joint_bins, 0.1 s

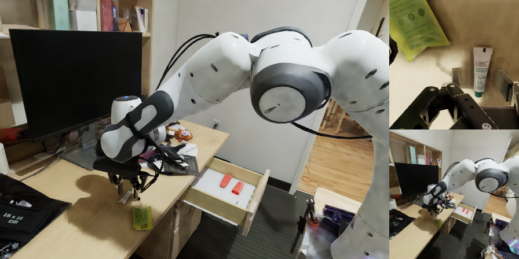R joints 32 57 -25 -86 30 136 65, 678 136 23, -1 0 -100, 93 36 -1, 52. Camera 183 597 597, 45 -79 -42, -83 -54 12

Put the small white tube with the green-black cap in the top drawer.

128 129 128 128 128 129 128 150
